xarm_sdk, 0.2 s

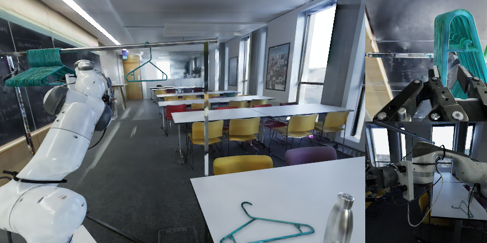R 303 788 642, -53 85 0, 0 0 100, 31. Camera -33 -526 670, 72 65 -25, 66 -75 -4
arm.set_servo_cartesian([303.0, 787.9, 642.0, 90.1, 0.0, -148.0])
arm.set_gripper_position(304)

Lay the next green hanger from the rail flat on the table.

arm.set_servo_cartesian([292.5, 803.8, 641.1, 90.1, -0.1, -148.2])
arm.set_gripper_position(306)
